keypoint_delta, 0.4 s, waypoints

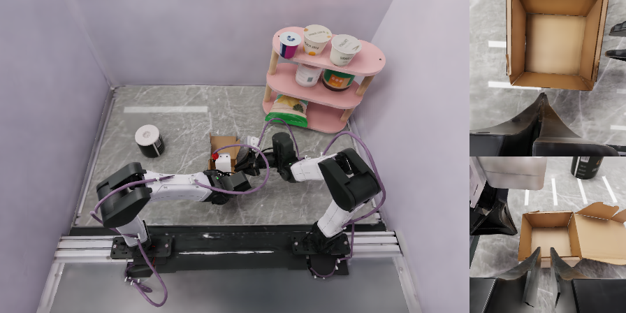R 30 840 448, -98 22 2, 2 0 100, 16. L -32 886 381, -6 77 63, 100 2 6, 0. Camera 949, 2 86 51, 100 -3 0

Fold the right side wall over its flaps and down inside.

R500527486499499503499499494 L500500500500500500500500500
